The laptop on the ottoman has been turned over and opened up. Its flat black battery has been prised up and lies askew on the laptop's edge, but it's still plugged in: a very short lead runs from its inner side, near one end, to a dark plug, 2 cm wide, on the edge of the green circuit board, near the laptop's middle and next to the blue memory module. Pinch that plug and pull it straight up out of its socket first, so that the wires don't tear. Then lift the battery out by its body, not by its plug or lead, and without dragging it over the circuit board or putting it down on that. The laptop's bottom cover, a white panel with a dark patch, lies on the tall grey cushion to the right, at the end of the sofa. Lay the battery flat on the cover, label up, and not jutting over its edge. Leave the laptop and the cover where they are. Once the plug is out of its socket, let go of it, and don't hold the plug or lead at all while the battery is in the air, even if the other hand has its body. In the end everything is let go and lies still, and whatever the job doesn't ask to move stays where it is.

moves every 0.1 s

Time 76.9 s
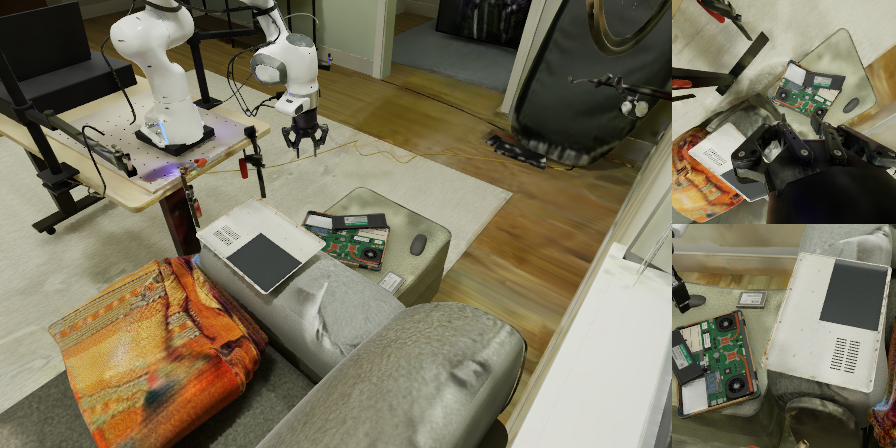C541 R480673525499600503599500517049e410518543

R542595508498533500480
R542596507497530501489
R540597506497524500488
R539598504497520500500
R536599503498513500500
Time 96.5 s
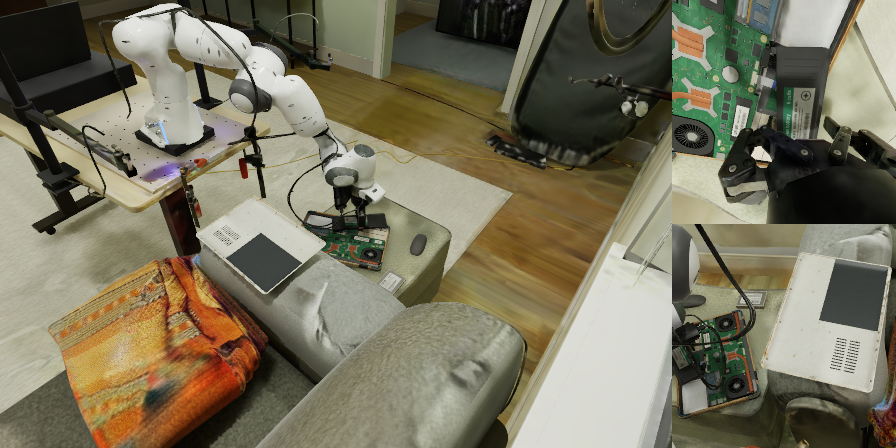C541 R526765550500600508494492599088e448615535

R498499501
hold
hold
hold
hold
hold
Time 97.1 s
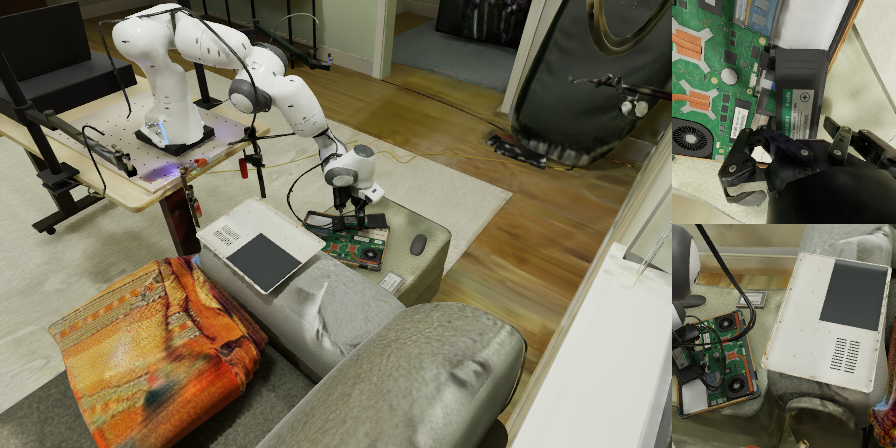C541 R525765550499600509494491599088e448615535

R501498500500499500460
R500499499500499500460
R500499499500500500460
R499500500500500500460
R500500502500500500460
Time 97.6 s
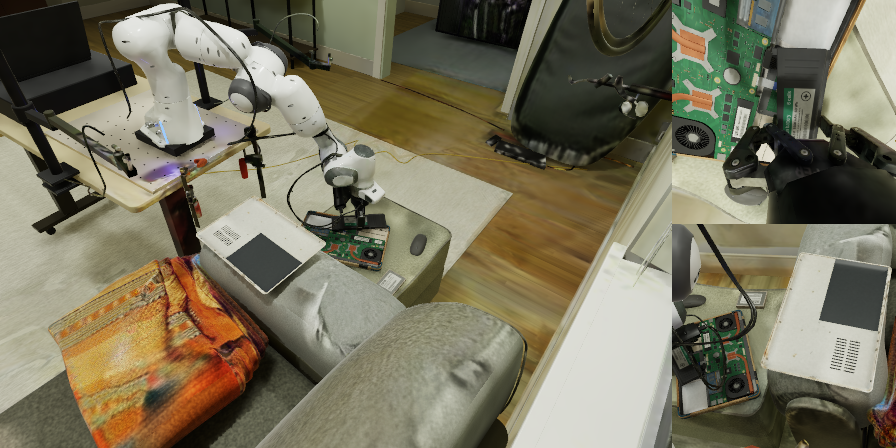C541 R525765549499600509494491599074e448614535

R500500502500500500460
R500500502500500500460
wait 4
R500494502
R500489502
R501474501
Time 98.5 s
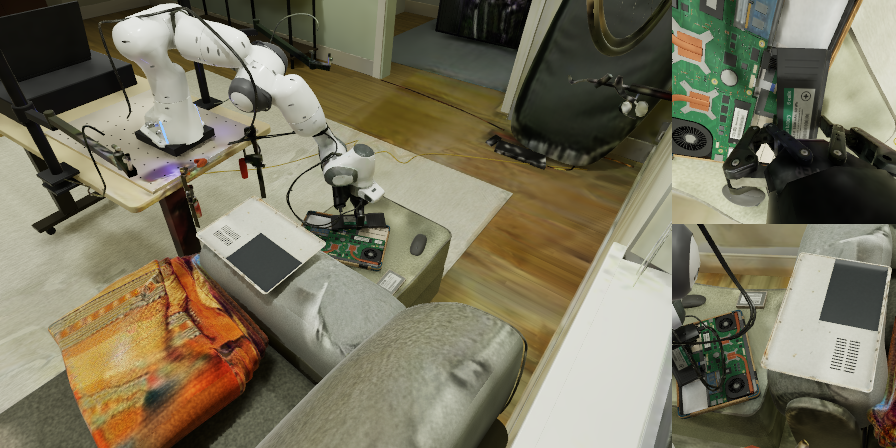C541 R524764551499600509493491599075e449612535

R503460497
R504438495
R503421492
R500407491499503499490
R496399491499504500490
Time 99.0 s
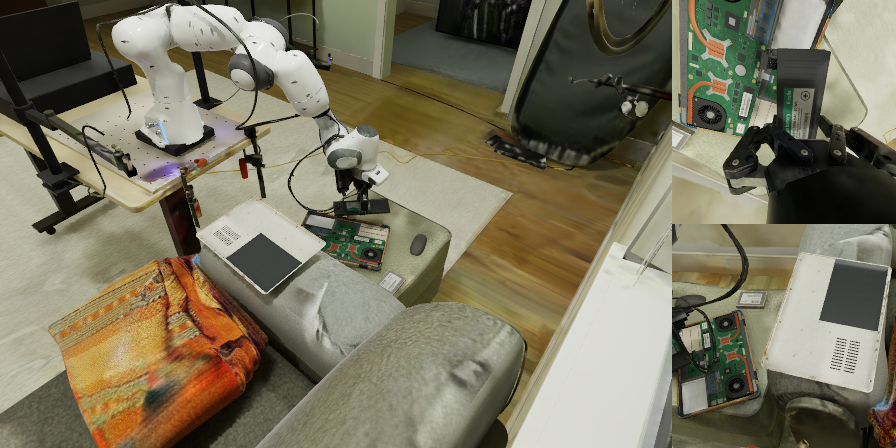C541 R528744552500600509492491599071e451594532

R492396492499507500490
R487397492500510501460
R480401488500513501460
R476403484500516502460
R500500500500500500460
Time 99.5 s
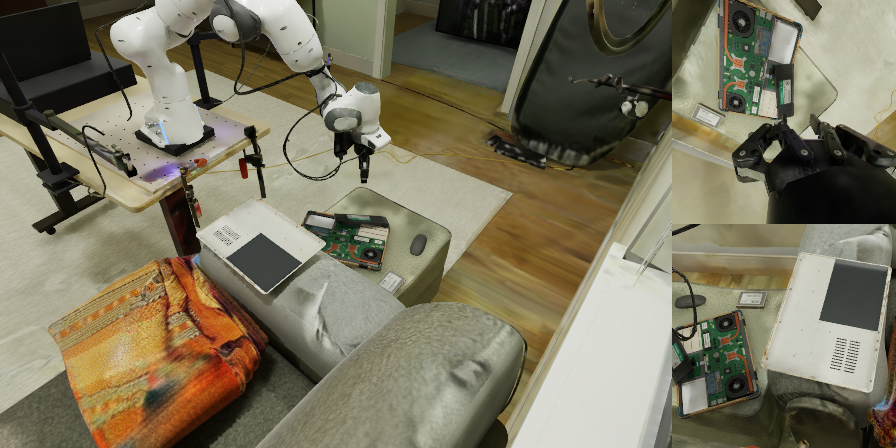C541 R527709550503599510502490599041e446564529

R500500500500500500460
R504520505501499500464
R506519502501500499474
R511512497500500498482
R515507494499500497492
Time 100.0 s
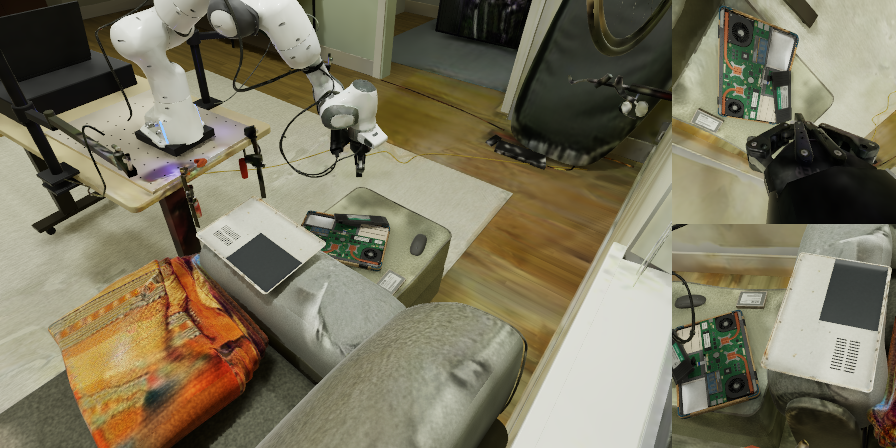C541 R524710552500599511502489599001e445562529

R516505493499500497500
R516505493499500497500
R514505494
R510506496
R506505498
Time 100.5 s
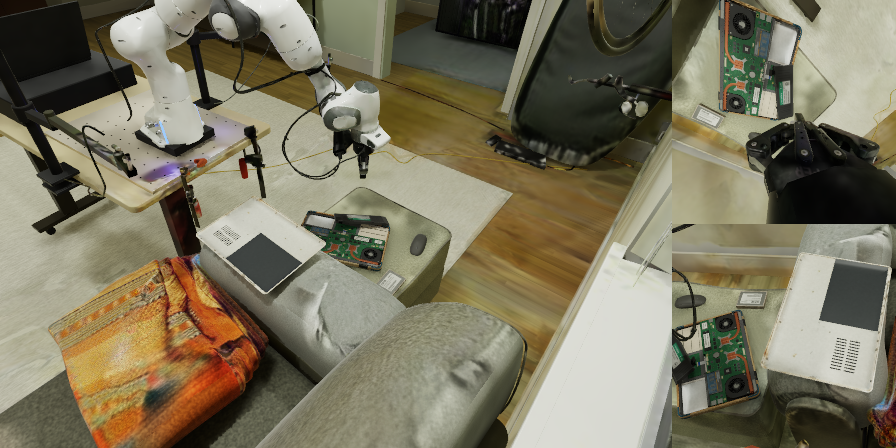C541 R527710551503599511502489599001e445563529

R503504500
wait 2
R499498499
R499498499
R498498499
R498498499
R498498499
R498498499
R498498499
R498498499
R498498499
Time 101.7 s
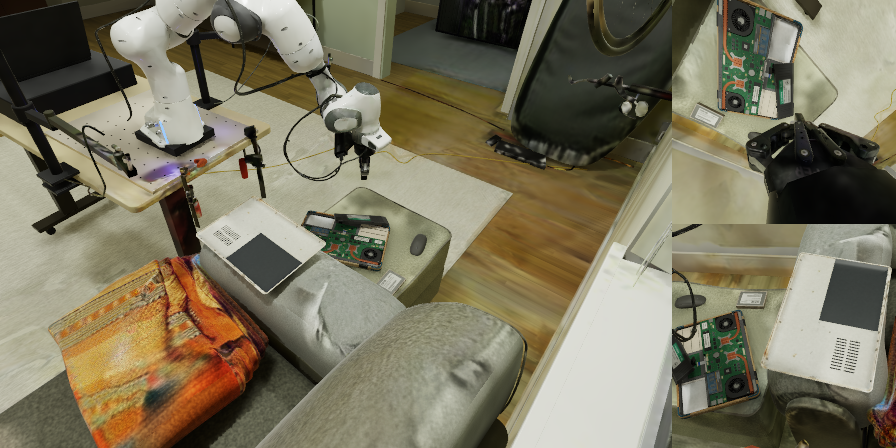C541 R528712551503599510501490599001e446565529

R499508501498500501519
R499518502497499501519
R499537505489498505540
R502555509482496507540
R505568513475495510540
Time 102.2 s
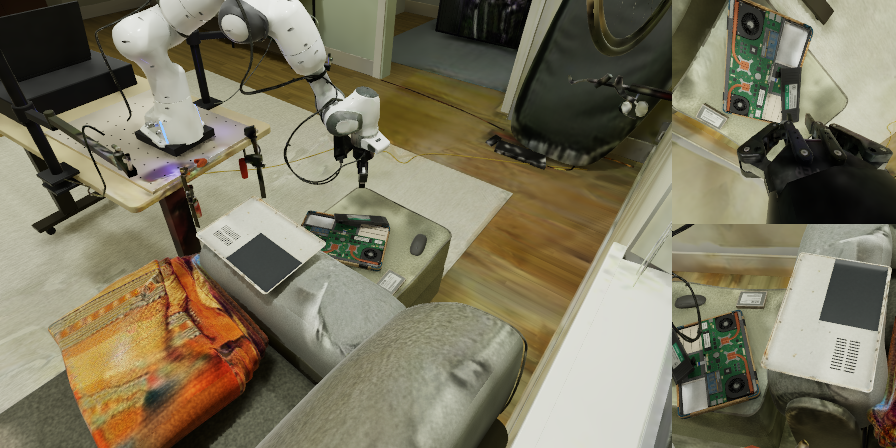C541 R526717550500600503498497600029e449567534

R508575516471494512540
R511573514474496510540
R513570510479497507540
R512562503486499503534
R510555497492501502526
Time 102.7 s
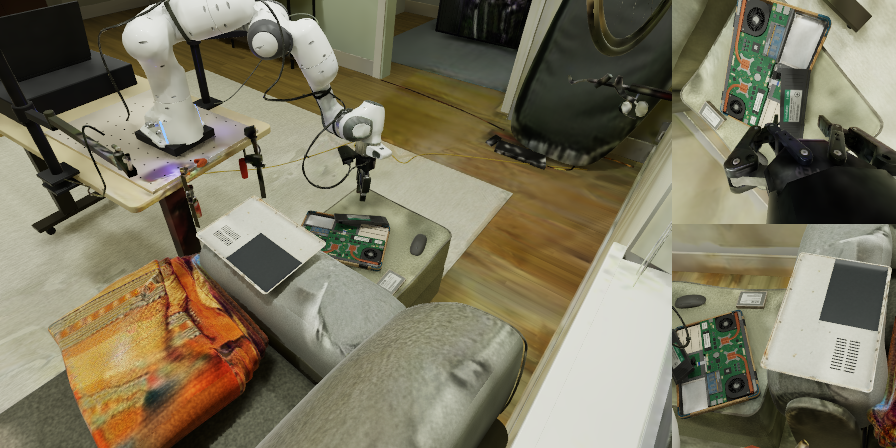C541 R526741557490596473488526596076e456590558

R508542494496502501517
R506531494498503500508
R505521496
R503514499
R501510500
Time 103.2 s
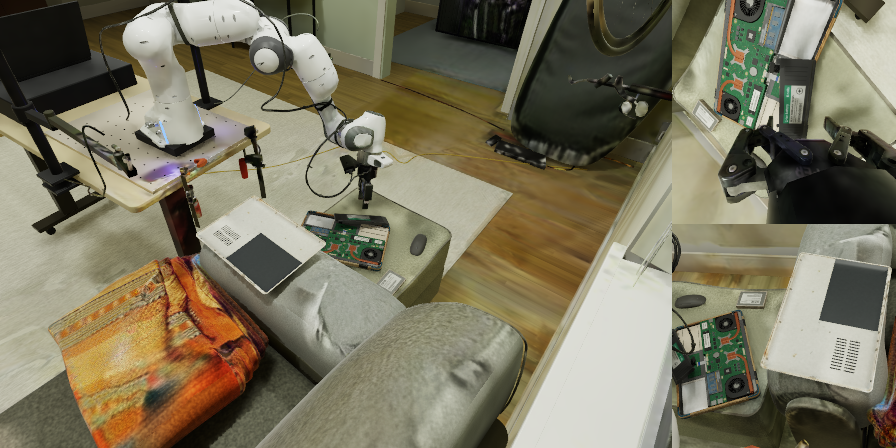C541 R529748556491595471489528596088e455600559

R499508500
R497508500
R496508501
R496508502
R498507503
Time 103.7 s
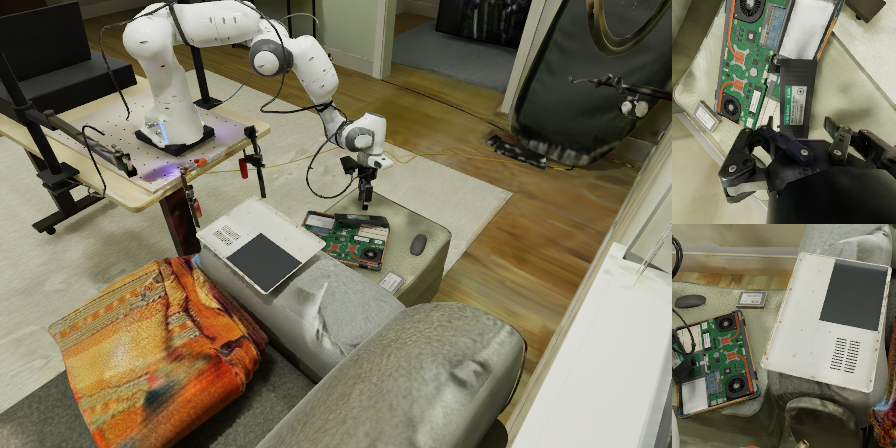C541 R528750555490595471489528595088e455602559

R499504502
hold
hold
R500498500
R500498500
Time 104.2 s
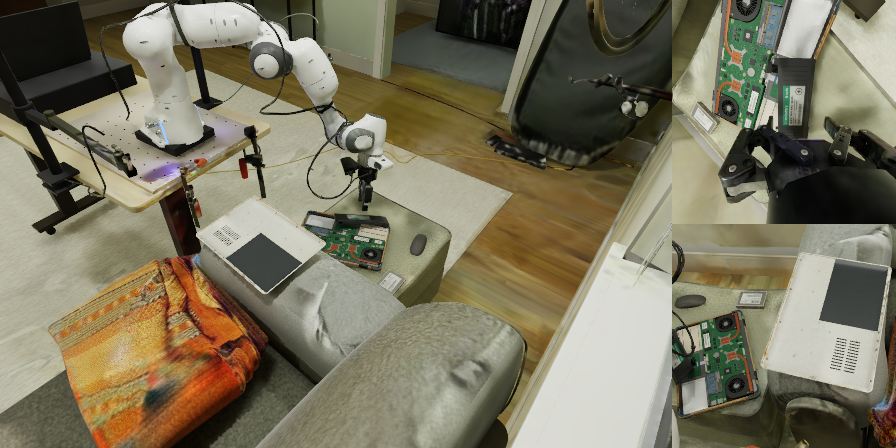C541 R528751556490595471490528595088e455603560

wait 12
R498507497
R496516495499500501500
R495529492
R496540489
R499541489
R502538490
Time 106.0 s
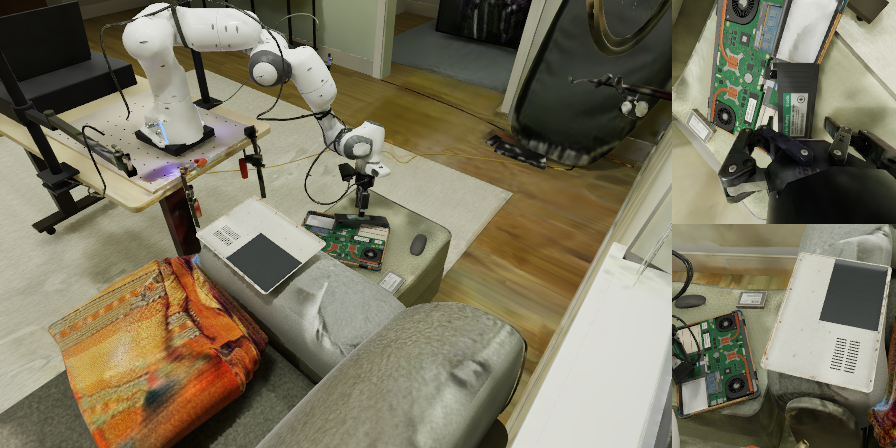C541 R525758553487595470491529595088e453609559

R505529492
R507522494
R508515496
R508510498
R507508499
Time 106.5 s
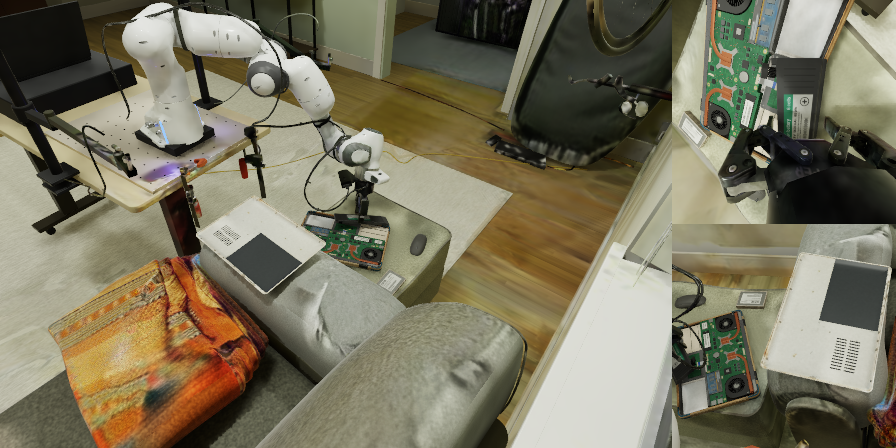C541 R525763551488595470492529595088e452616559

R505507499
R504507500
R503508500
R503507500
R503505500
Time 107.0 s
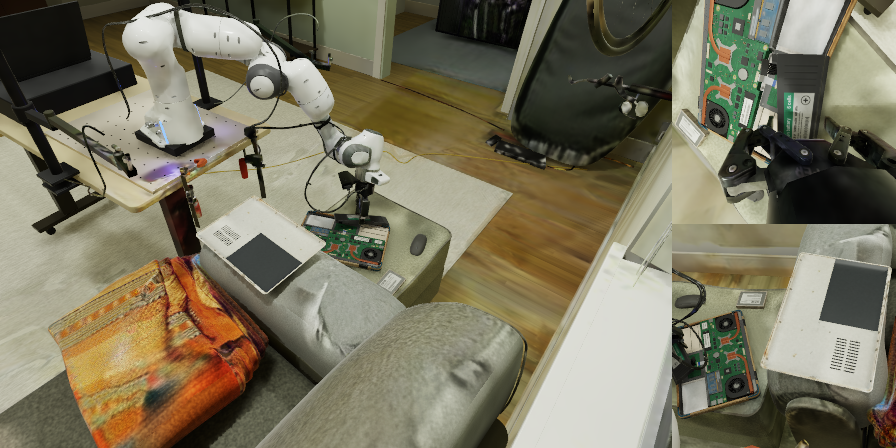C541 R526764551488595470490529595088e451618559

R503503500
R502500500
R501499501
R500498501
R500498501
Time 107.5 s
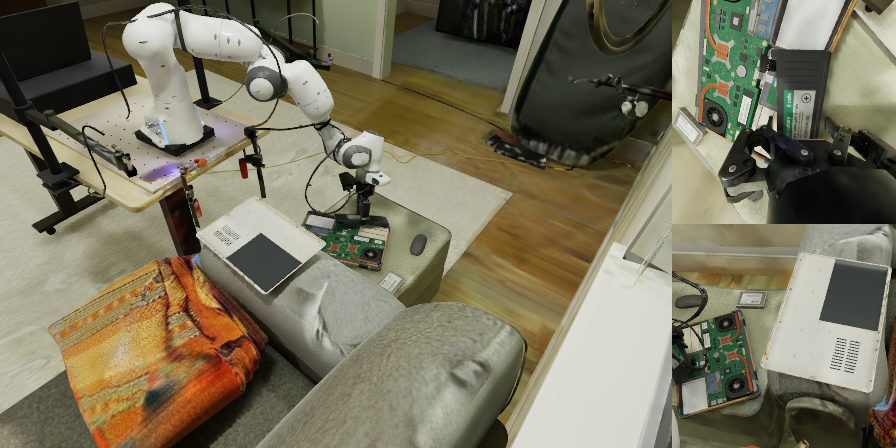C541 R527765551489595470490529595088e450620559

hold
hold
R499499499
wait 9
R499499500500500501460
R499499500500500501460
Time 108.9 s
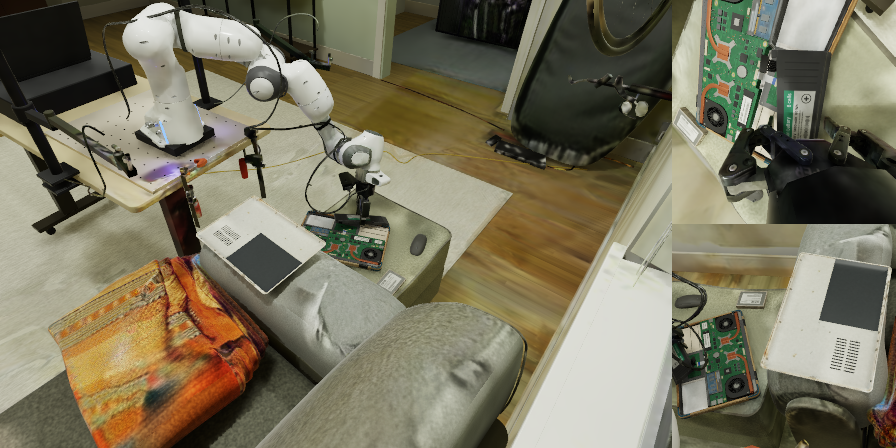C541 R526765551489595470490529595082e450620559

R500499501500500500460
R500499501500499500460
R500499500500499500460
R500499500500499500460
R500499500500499500460
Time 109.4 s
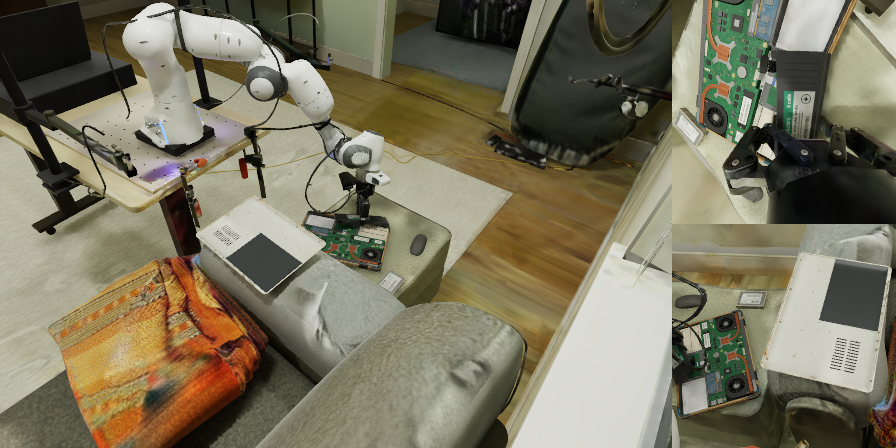C541 R526765551488595470490529595075e450620559

hold
hold
hold
hold
hold
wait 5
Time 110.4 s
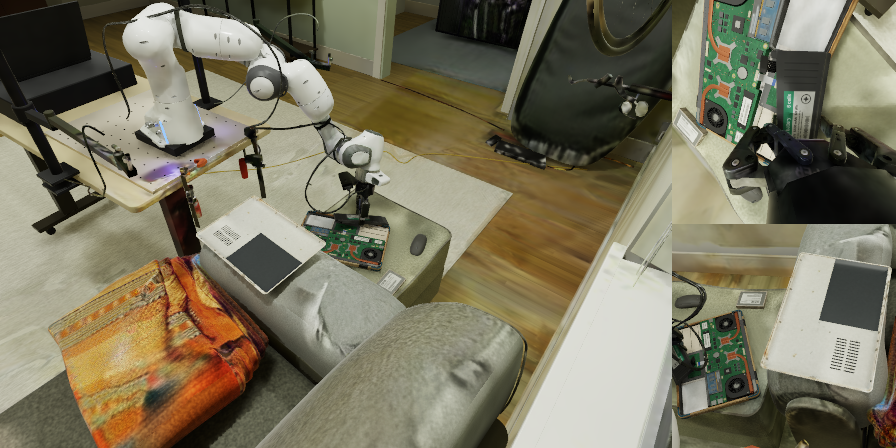C541 R526765551488595470489529595075e450619559

R502500500
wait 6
R500497500
R500493500
R500483500
R499473499
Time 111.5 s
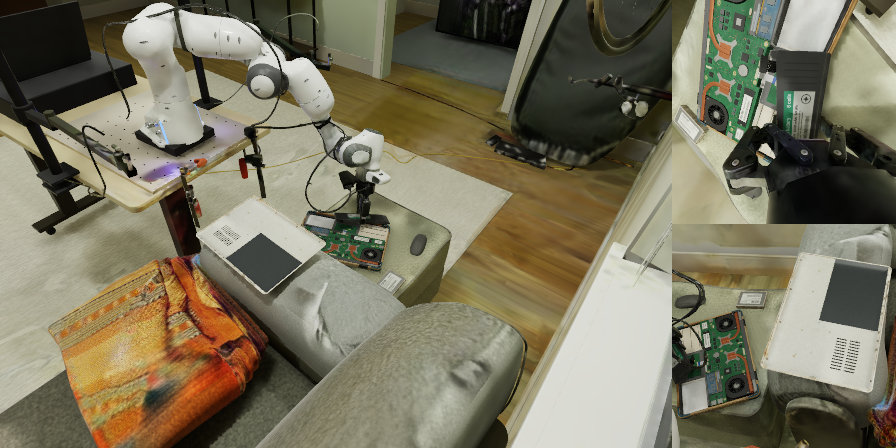C541 R527763552489595470488529595075e451616559

R498458499
R497446498
R494432497
R491423497500503501490
R489414497501505500490
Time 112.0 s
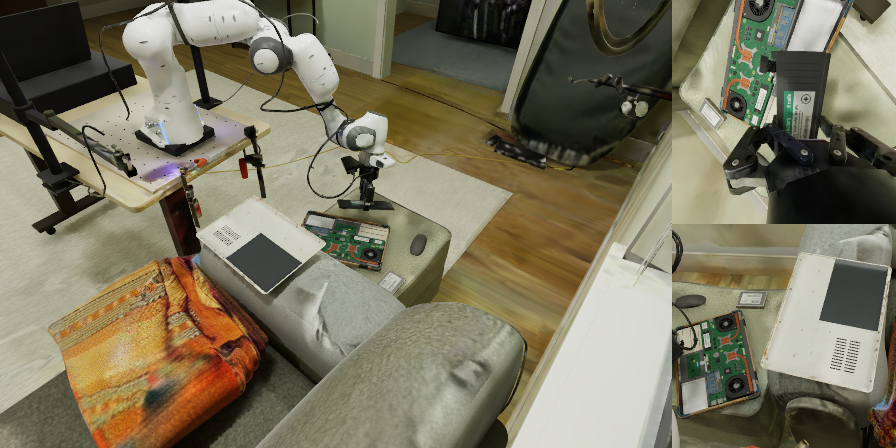C541 R530744552490595470488529595075e455597558

R486410497502507500490
R484407496503510499490
R482407498505512498490
R477408495507515497490
R473410493508517496490
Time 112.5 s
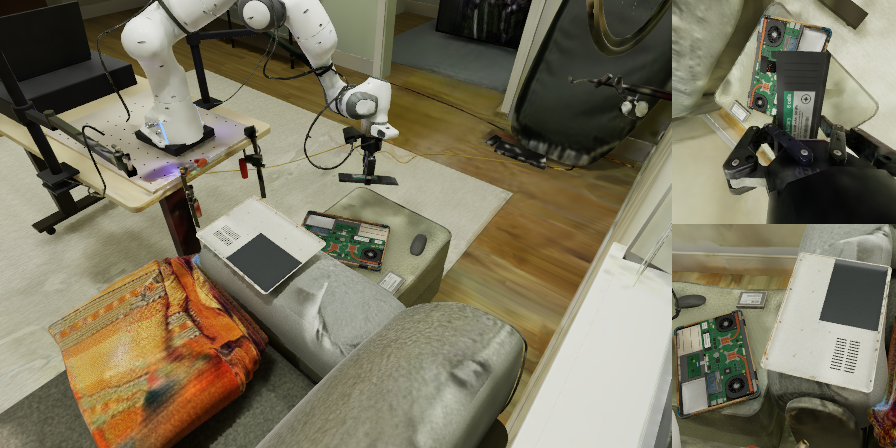C541 R530716550491596472497528596075e453570556

R466414484509519495490
R460419478510520495490
R452429468510522494490
R447438460511523493490
R442452454511523492490
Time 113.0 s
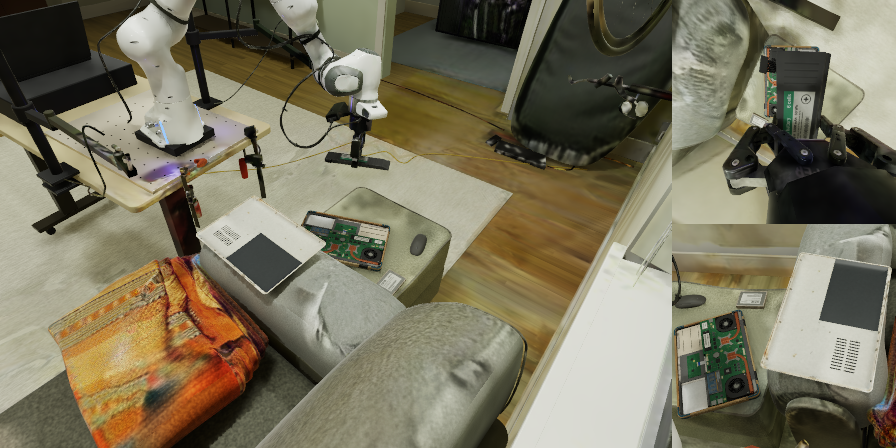C541 R518687537493598484523517596075e438542546

R440462450511523492490
R439474448511522492490
R441481447510521491490
R444487446510520491490
R446489445509519491490
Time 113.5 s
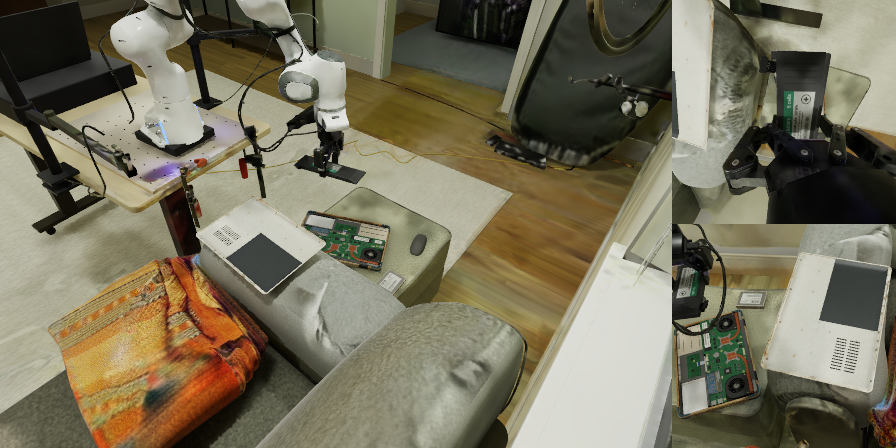C541 R495681514499600497549504587075e423529534

R448490444508517492490
R450491442507516492490
R452491441506515492490
R453491441506513492490
R454491440504511493490
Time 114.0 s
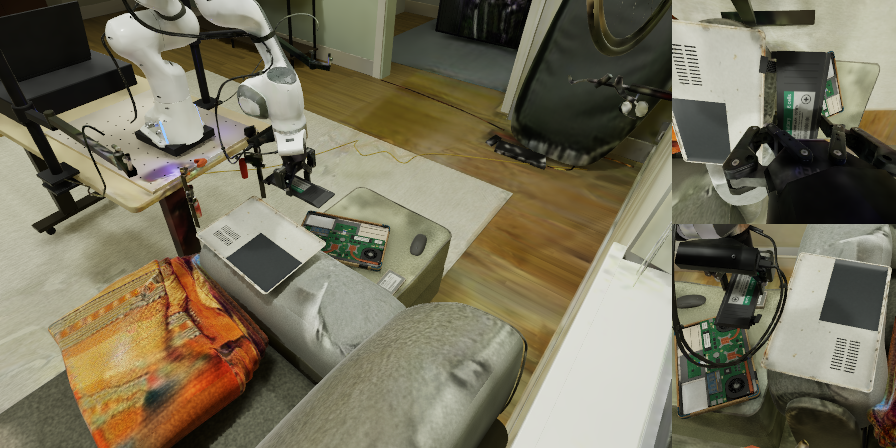C541 R474681491505600505565493576075e410526523

R455491439503508494490
R456492438502506495490
R456493437501503496490
R461502443501502497490
R467511447502501498490
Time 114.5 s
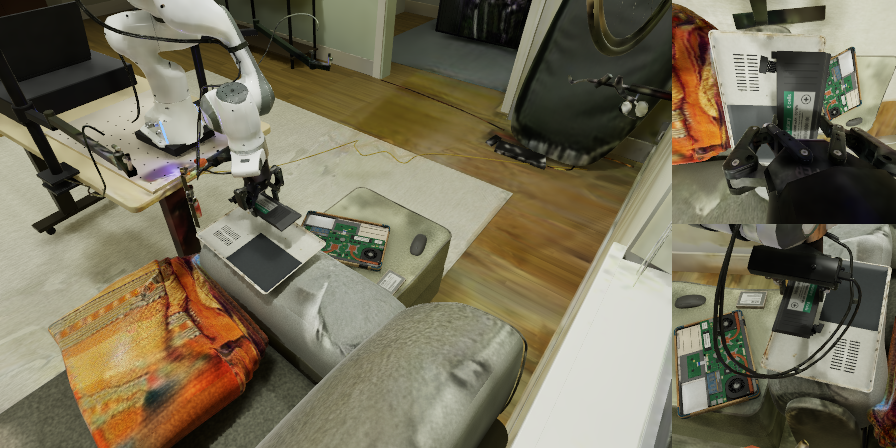C541 R453681468509600505569491572075e399526514

R480523458502501498490
R491534467502501498490
R501537476502500498490
R507536481
R510528483
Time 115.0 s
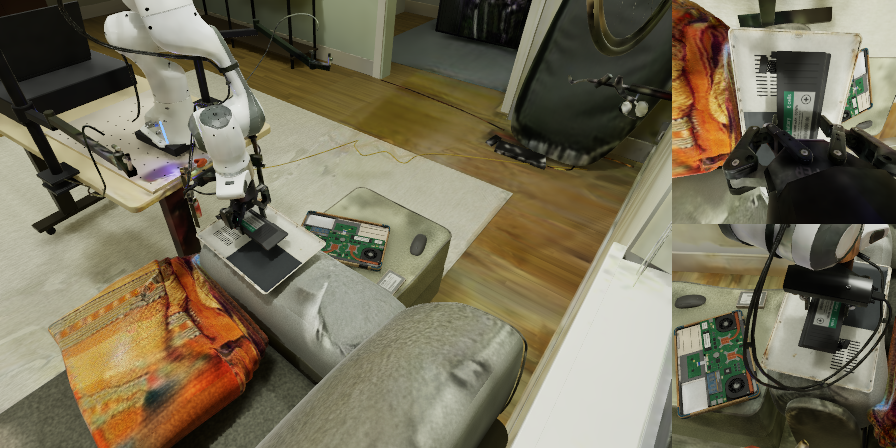C541 R446691462508599507569489572075e398532506

R511520484
R510511484
R510506484
R509502484
R509502485
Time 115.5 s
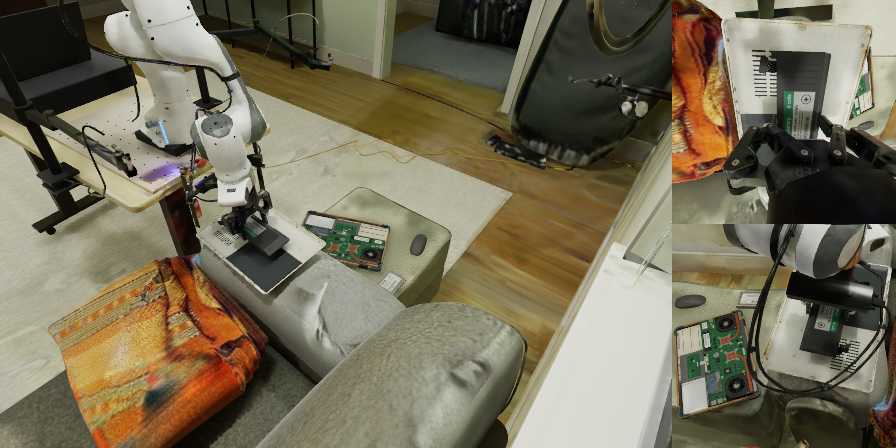C541 R447694462509599508569488572075e399535503

R508502486
R508502486
R507502488
R505503492
R502502496
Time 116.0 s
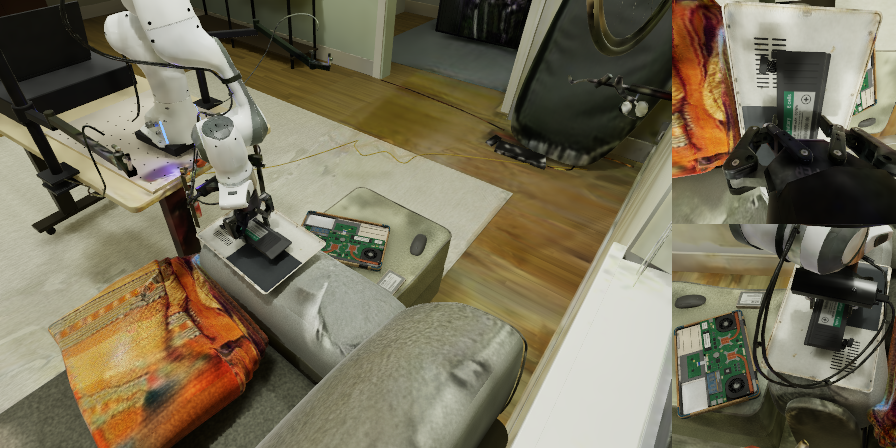C541 R448694458510599506569488572075e399536502

R501502500
hold
R500499502
R500498501
R500498501
R500498501
R499498501
R499498501
R499498501
R499498501
R499498501
R499498501
R499498501
R499498501
R499498501
R499498501
R499499502
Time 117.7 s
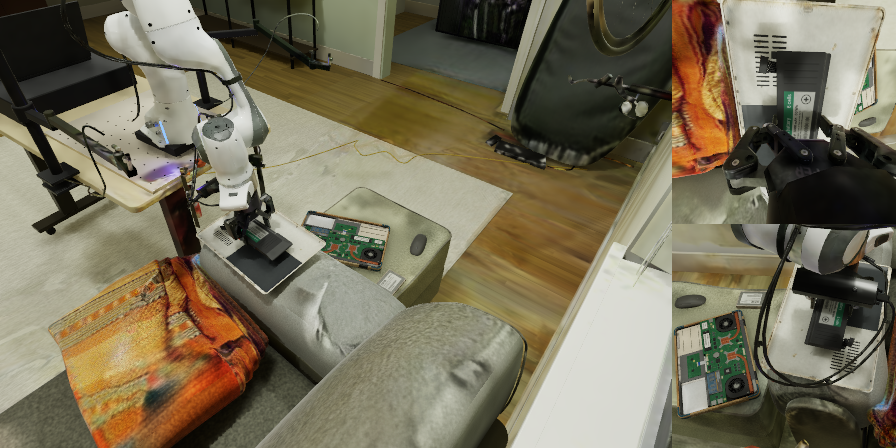C541 R449695458510599506569488572075e400537502

R499499502
R499500502
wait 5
R501504500
R501508500
R502511500
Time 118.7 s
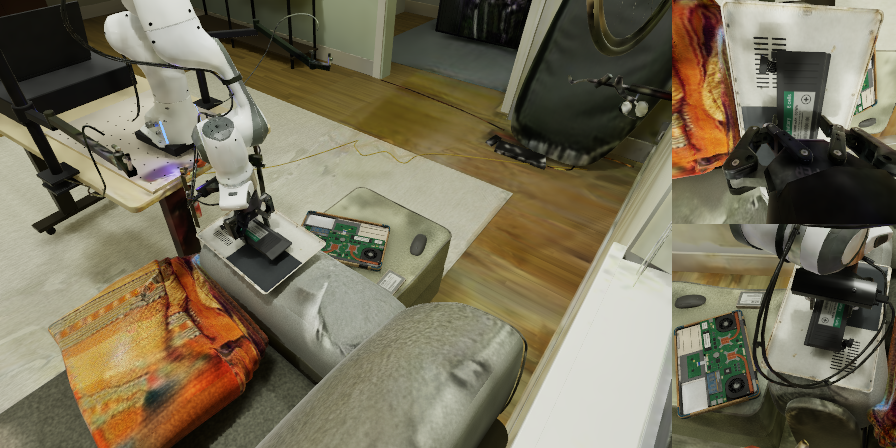C541 R449695458510599506569488572075e400537502

R502513500
R503515499
R503517499
R504516497
R505515496
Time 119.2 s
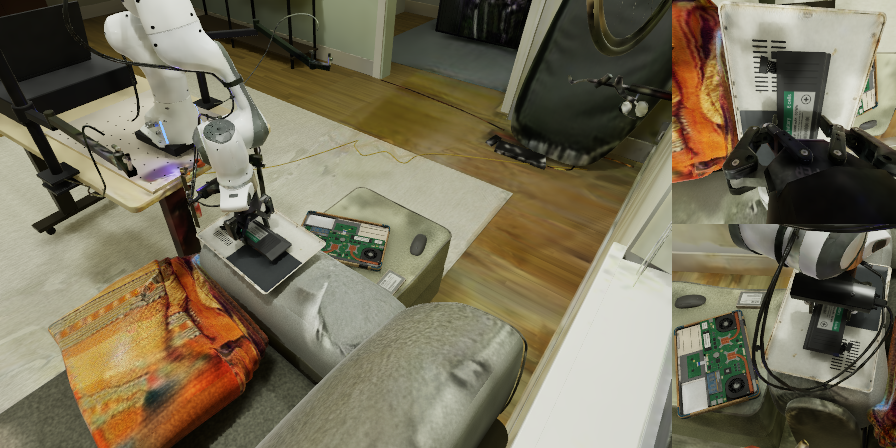C541 R448697459509599507569489572075e401538502

R505515495
R506513495
R506512494
R506511494
R506510493
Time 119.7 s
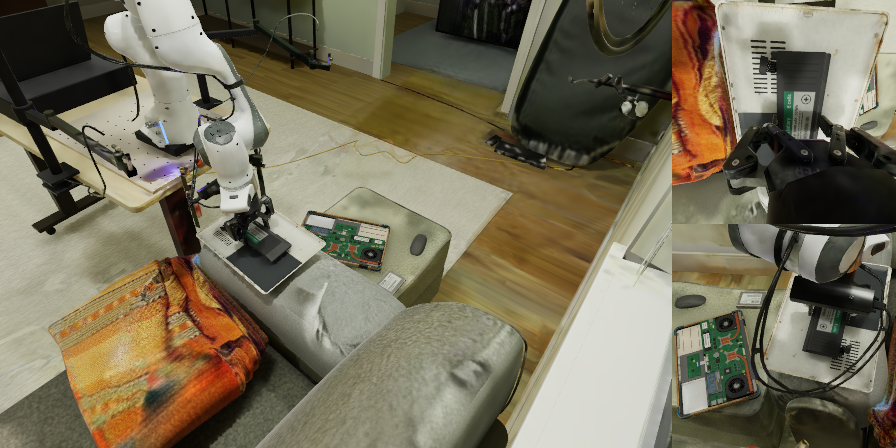C541 R448698460509599507569489572075e401539501

R506509493
R506509493
R505509494
R504507496
R503505498
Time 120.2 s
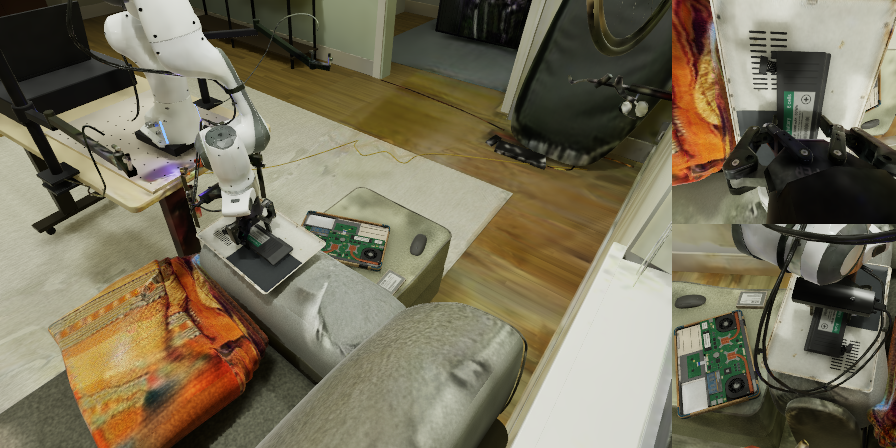C541 R449700458510599507569488572075e402541499

R501502499
hold
hold
R501501499500500500514
R501501499500500500514
R501501499500500500514
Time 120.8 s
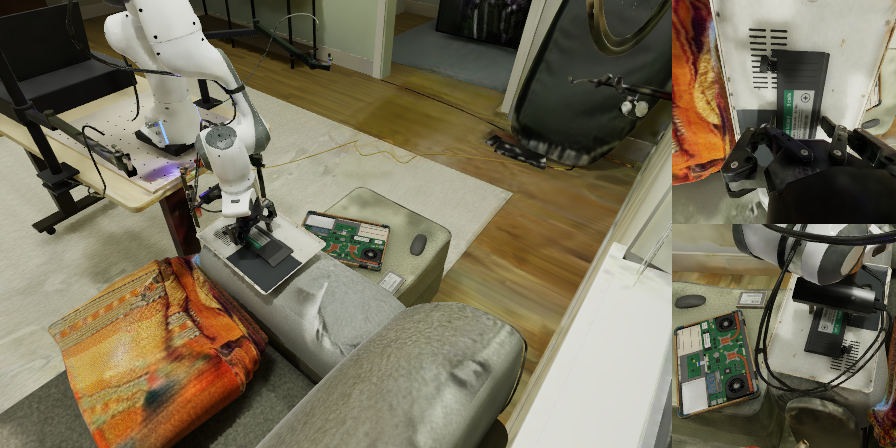C541 R450700458510599506569488572084e402541499

R500501501500500500508
R498501503
R497500504
R497500504
R497499503
R497499503
R497499503
R497498503
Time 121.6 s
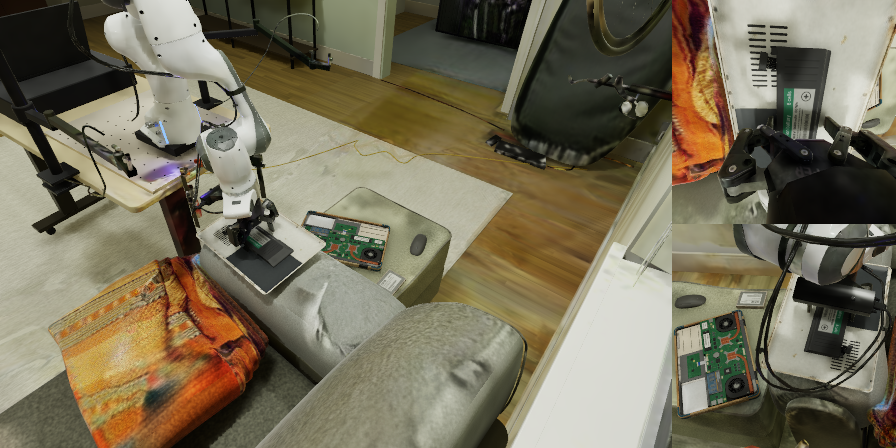C541 R450701458510599506569488572089e402541499

R497491502
R497484500
R495468498
R493454498
R491445499
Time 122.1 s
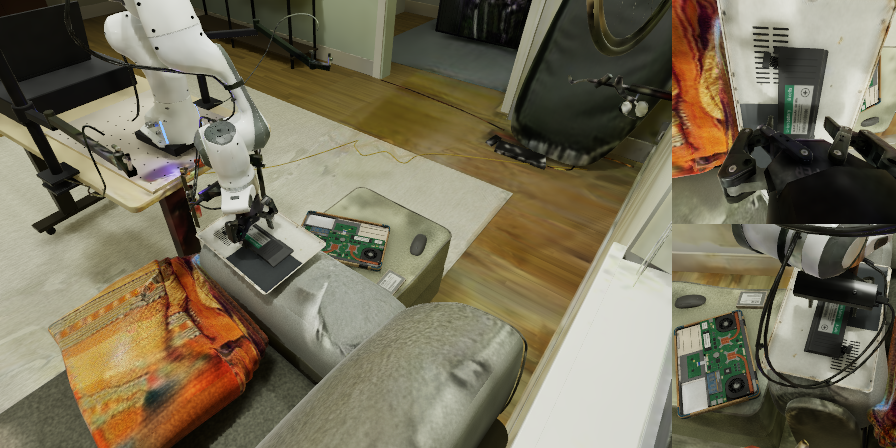C541 R450696456511599505569489572089e400538501

R490441502
R490448504
R491458506
R493473508503501500500
R495484509503501500500
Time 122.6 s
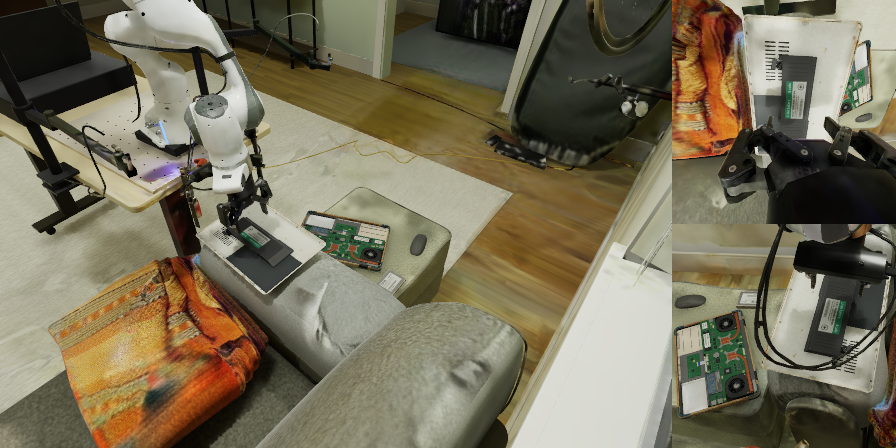C541 R448681455510599504568490572089e396529509

R497491508503501499500
R498494507503501499500
R499494506503501499500
R500494505503501499500
R499494504
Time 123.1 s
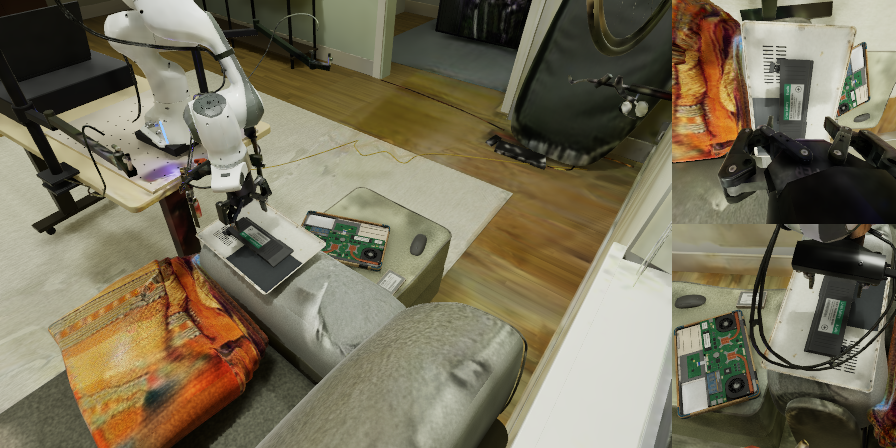C541 R447681456510599505569489572089e395528510

R499495503
R499497502
R500499501
hold
hold
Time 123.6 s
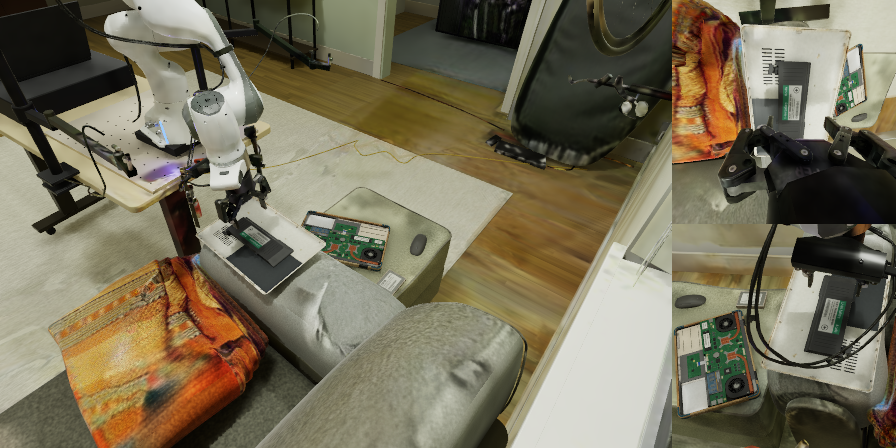C541 R447679457511599507569488571089e394527511

hold
hold
hold
hold
hold
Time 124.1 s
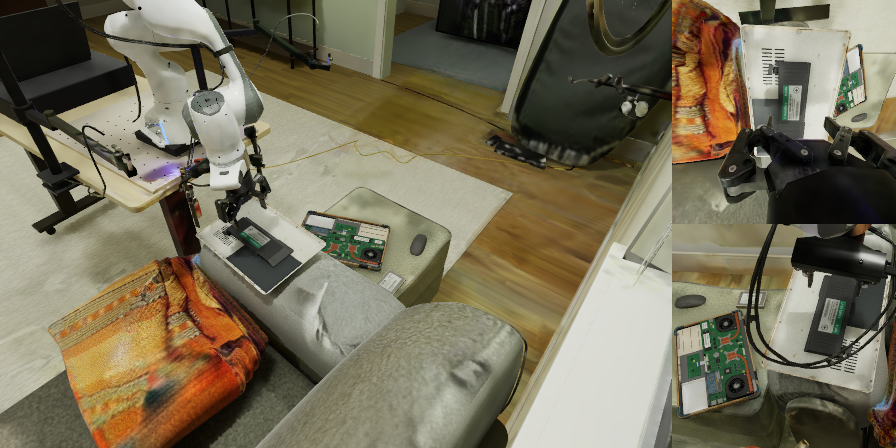C541 R447679457511599507569488571089e394527511

hold
hold
hold
hold
hold
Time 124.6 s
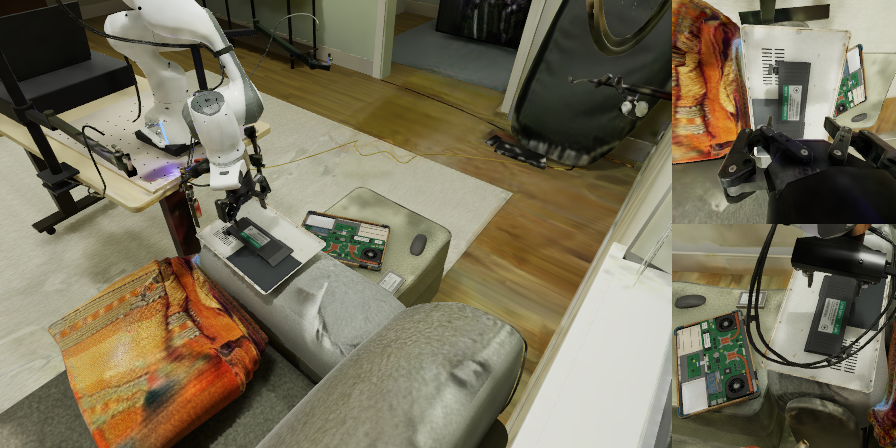C541 R447679457511599507569488571089e394527511

done
